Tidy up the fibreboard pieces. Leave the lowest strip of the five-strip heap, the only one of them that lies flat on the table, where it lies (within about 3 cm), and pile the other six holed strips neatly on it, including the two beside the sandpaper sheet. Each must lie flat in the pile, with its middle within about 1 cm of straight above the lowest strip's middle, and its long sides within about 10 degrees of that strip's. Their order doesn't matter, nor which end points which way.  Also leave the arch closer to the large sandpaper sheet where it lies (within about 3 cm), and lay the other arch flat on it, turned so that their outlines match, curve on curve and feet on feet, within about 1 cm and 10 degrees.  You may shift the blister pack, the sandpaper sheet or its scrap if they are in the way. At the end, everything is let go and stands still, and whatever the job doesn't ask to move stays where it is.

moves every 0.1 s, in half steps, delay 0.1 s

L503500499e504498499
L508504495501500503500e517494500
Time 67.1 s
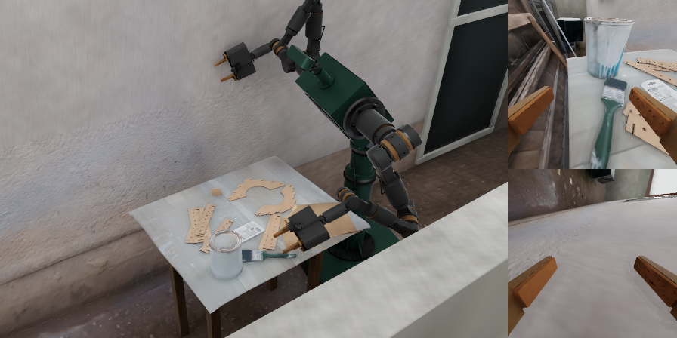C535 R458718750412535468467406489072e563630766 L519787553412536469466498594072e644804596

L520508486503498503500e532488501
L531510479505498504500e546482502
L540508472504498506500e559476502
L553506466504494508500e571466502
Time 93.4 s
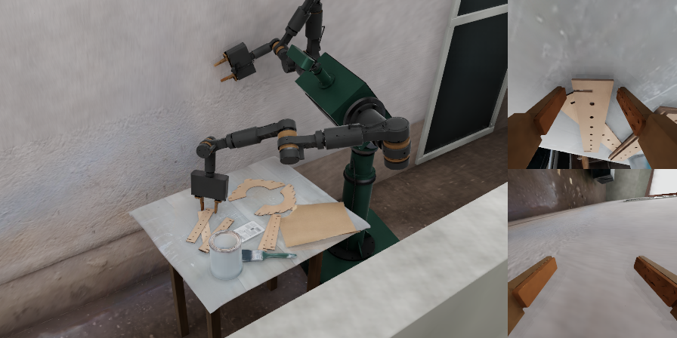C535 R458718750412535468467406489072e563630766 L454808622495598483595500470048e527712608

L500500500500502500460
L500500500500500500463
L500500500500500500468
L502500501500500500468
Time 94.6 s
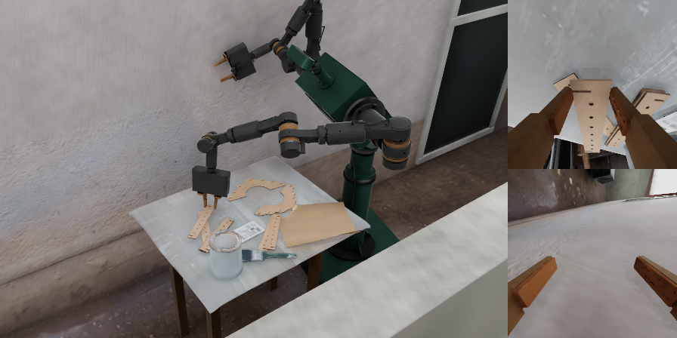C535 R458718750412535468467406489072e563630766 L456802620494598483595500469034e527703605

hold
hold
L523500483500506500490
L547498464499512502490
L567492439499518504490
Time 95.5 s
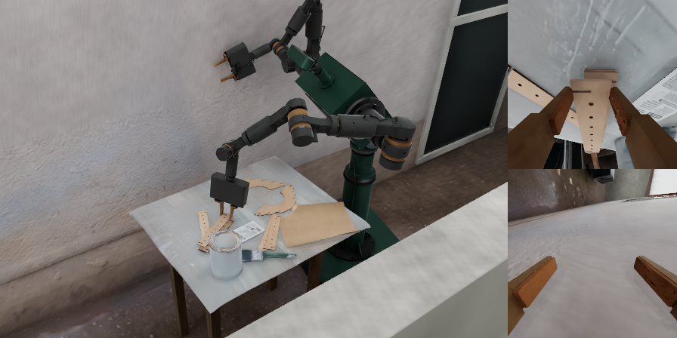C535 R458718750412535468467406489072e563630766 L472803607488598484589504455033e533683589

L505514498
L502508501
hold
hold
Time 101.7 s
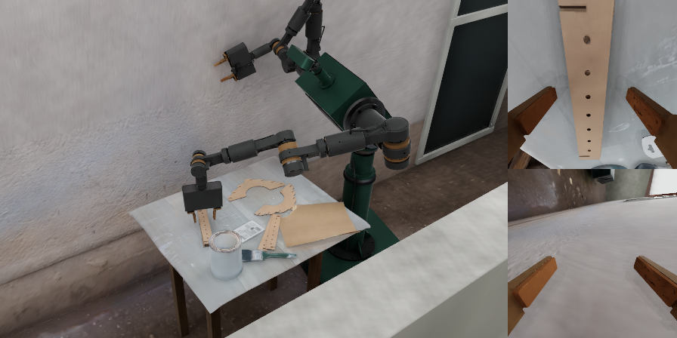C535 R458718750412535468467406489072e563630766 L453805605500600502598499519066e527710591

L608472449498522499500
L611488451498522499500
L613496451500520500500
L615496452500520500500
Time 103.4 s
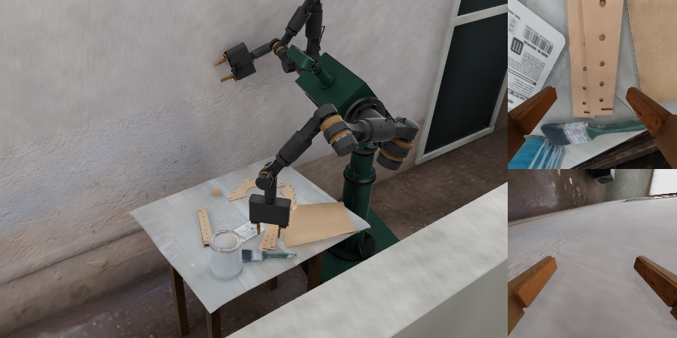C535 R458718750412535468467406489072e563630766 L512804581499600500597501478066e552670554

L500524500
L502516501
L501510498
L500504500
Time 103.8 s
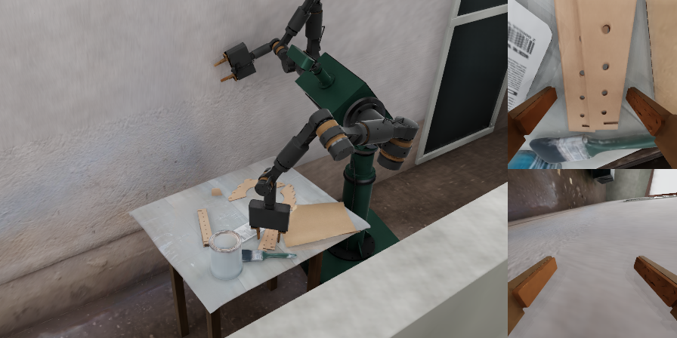C535 R458718750412535468467406489072e563630766 L512809581500600500597500477066e549674554

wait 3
L500502500
L500504500
hold
L500504500
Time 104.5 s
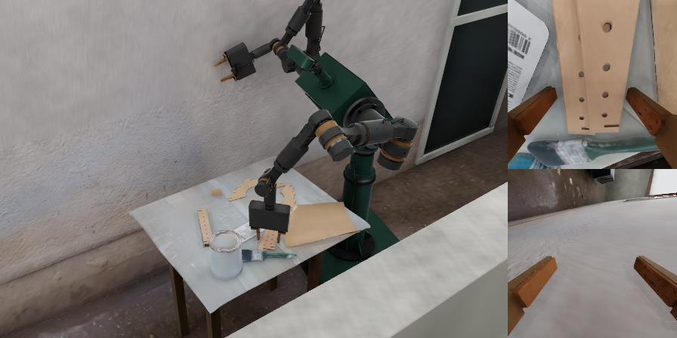C535 R458718750412535468467406489072e563630766 L512809581500600500597500477066e549674554

L500504500
L500500500
hold
L500500500
L500498500
L500496500
hold
L500500500500500500460
L500502500500500500460
L500502500500500500460
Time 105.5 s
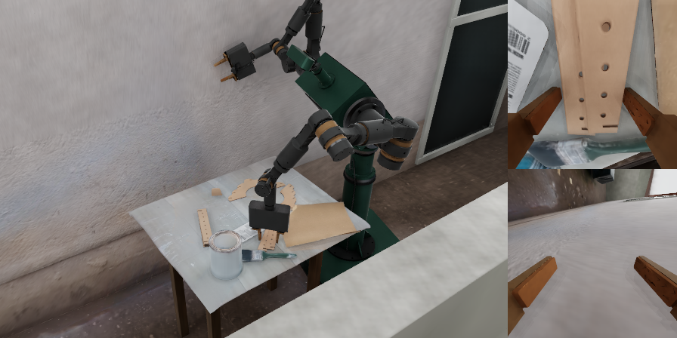C535 R458718750412535468467406489072e563630766 L512809581500600500597500477051e549674554

L500500500500500500460
L510498497500500500467
L518498492500500500468
L516476491500500500468
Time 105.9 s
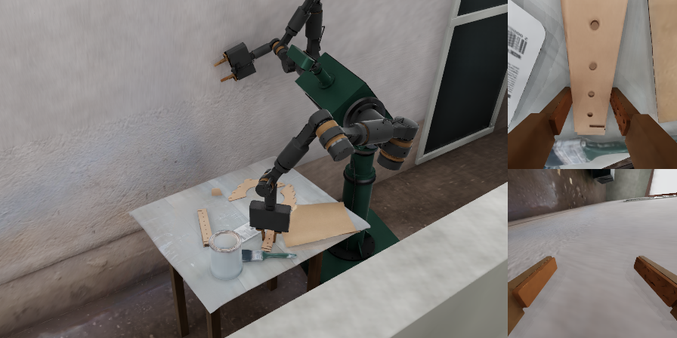C535 R458718750412535468467406489072e563630766 L513809581500600500597500477033e549673554

L511454493
L504456495
L501466498
L500482500
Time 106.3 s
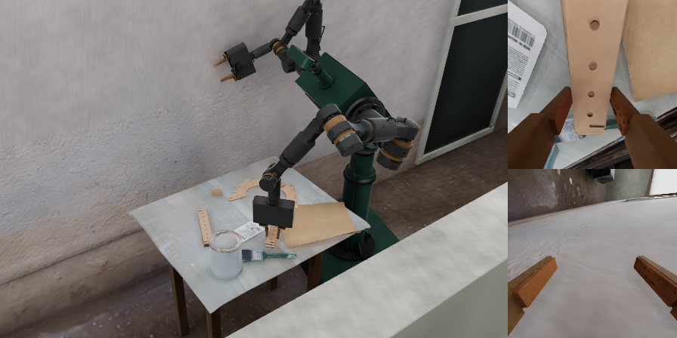C535 R458718750412535468467406489072e563630766 L515802579500600500597500477033e554669552

L498496499
hold
hold
hold
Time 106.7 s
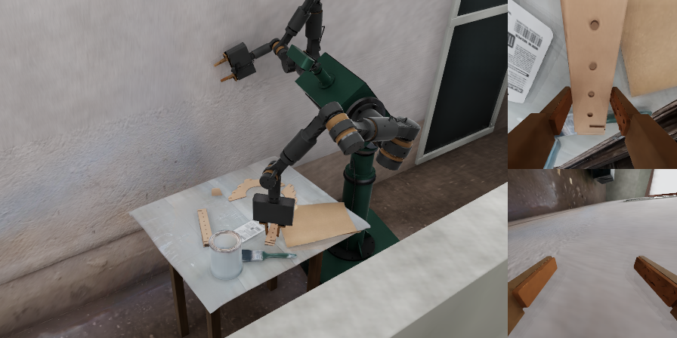C535 R458718750412535468467406489072e563630766 L515800579499600500597501477033e555667552

L471500504500494500490
L444500508500488500490
L410500512500482500490
L384502516500476500490
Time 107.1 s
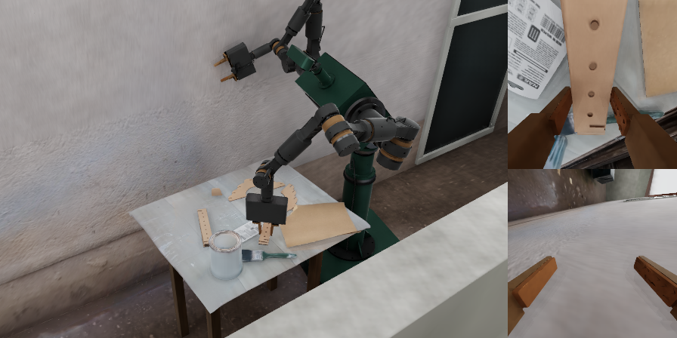C535 R458718750412535468467406489072e563630766 L506800580499600500599500484033e551670554

L377504517502474501490
L379504518500476500490
L378504520500476500490
L378504520500474500490
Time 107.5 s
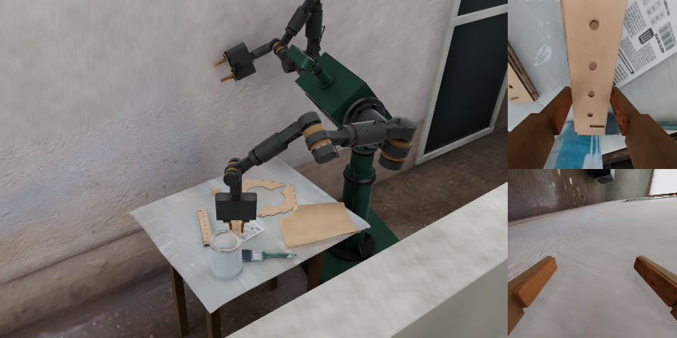C535 R458718750412535468467406489072e563630766 L479799583500600500600501504033e540682563

L389508518500476500490
L400512517500480500490
L440524512500488500490
L477536511
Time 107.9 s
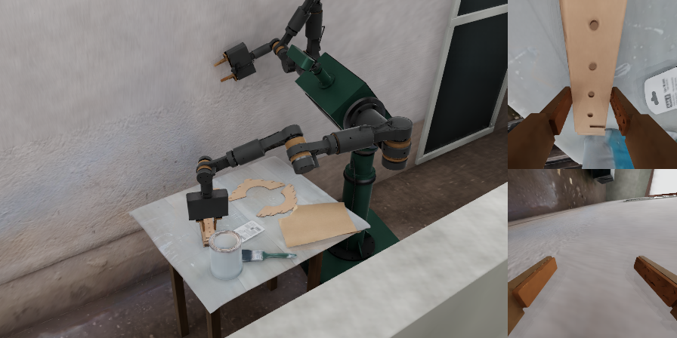C535 R458718750412535468467406489072e563630766 L457800586499600499598501521033e530700576

L490524503
L497516501
L499508502
L502504501
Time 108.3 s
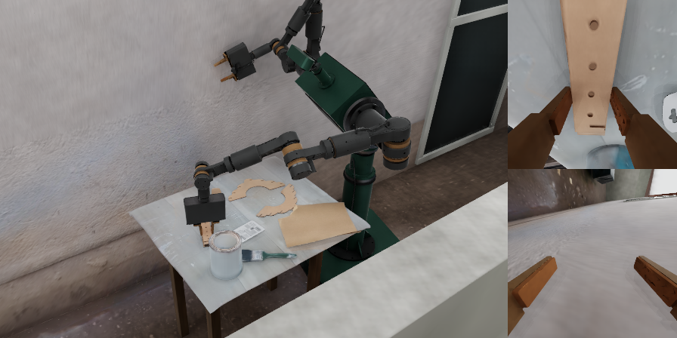C535 R458718750412535468467406489072e563630766 L455805587500600500598500521033e528707579

hold
hold
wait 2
L500498500500498500533
L500498500500500500533
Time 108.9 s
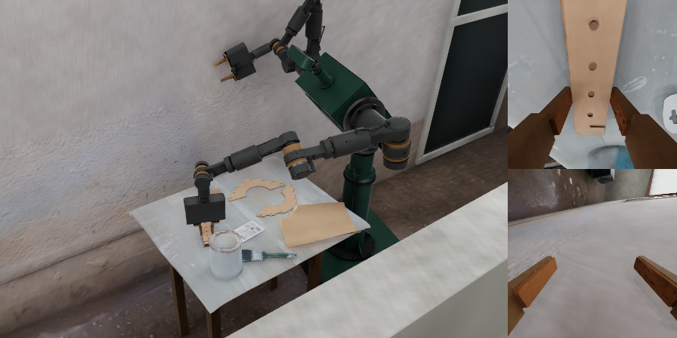C535 R458718750412535468467406489072e563630766 L455805587500600500598500521036e528706579

L500480500500500500528
L499462502500500500516
L516464544500514500505
L536472588500526500500
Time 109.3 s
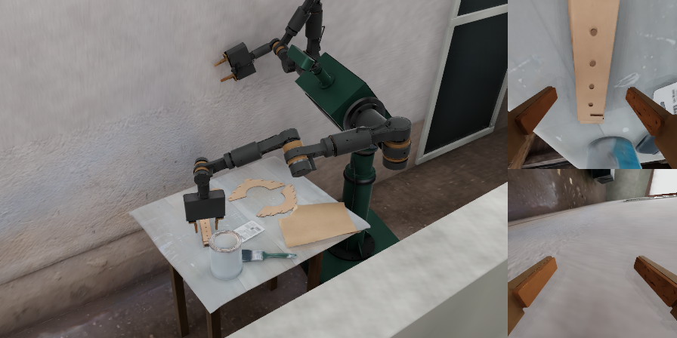C535 R458718750412535468467406489072e563630766 L456801589500600500598500519066e528703580

L547484606500532500500
L547496611500534500500
L550502616500534500500
L549502618500536500500
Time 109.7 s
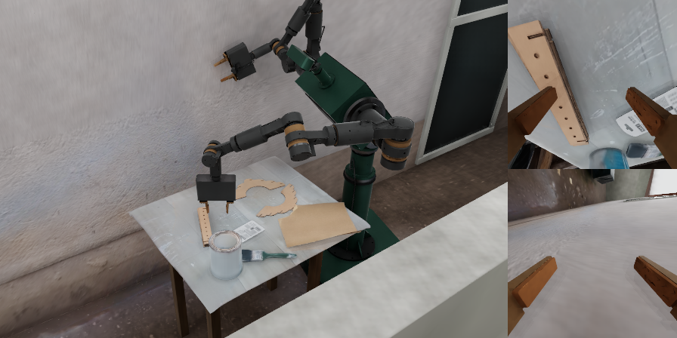C535 R458718750412535468467406489072e563630766 L466799612500600500600500495066e530692586

L550502616500536500500
L550502616500534500500
L550504616500536500500
L549504618500536500500
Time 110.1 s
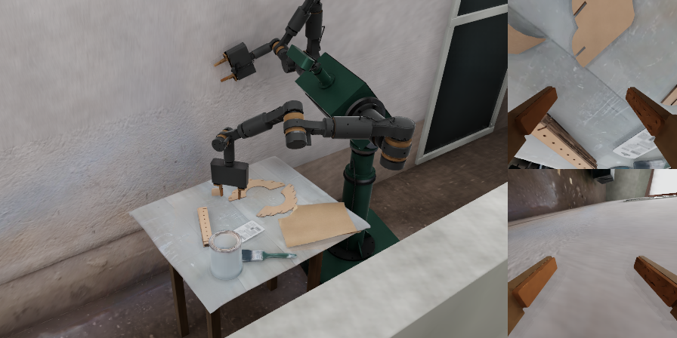C535 R458718750412535468467406489072e563630766 L477800637500600500595500468066e530688598

L547504606500532500500
L542504596500528500500
L529502568500520500500
L519500543500512500500
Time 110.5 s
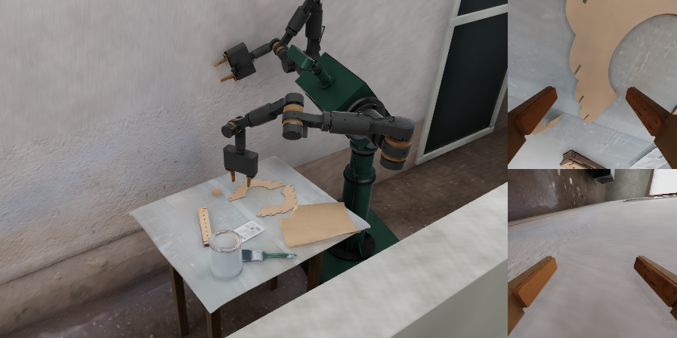C535 R458718750412535468467406489072e563630766 L486800659500600500585500448066e531688610

L508500518
L502500505
hold
hold
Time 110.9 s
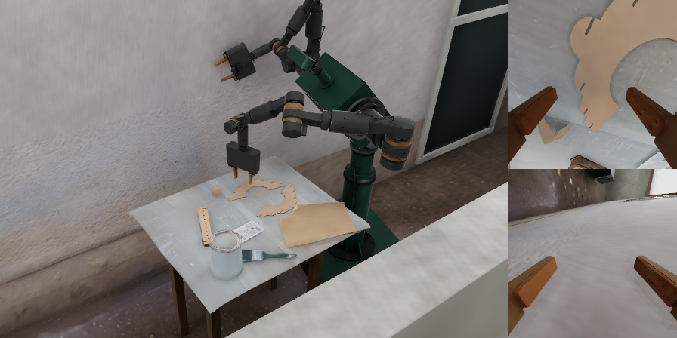C535 R458718750412535468467406489072e563630766 L487800663500600500583500444066e532689613

L501522498
L501544496
L503540497
L503528499
L502518501
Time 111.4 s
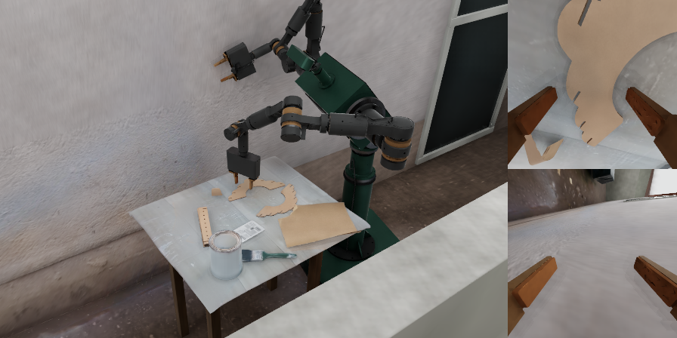C535 R458718750412535468467406489072e563630766 L488807662500600500583500444066e530693613

L502510501
L500504500
hold
hold
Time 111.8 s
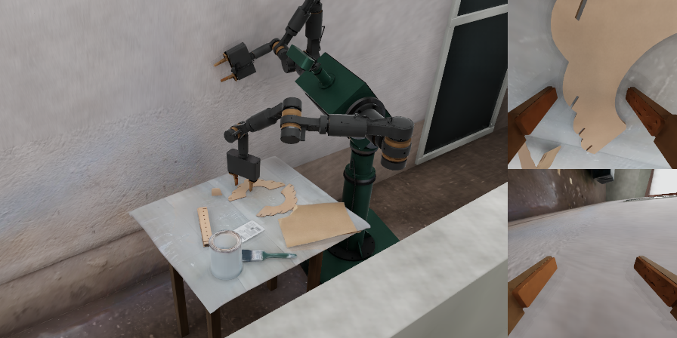C535 R458718750412535468467406489072e563630766 L488809662500600500583500444066e530694613

hold
L500502500
L500504500
hold
L500504500
L500500500
L500500500
L500500500
L500498500
L501496498
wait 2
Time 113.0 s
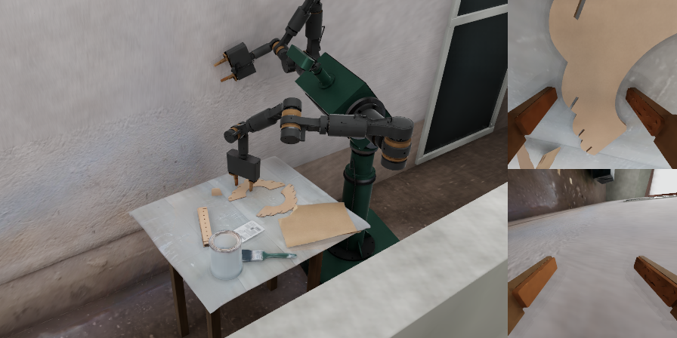C535 R458718750412535468467406489072e563630766 L488809662500600500583500444066e530694613

hold
hold
L500502500500500500460
L498502499500500500460
L497502501500500500460
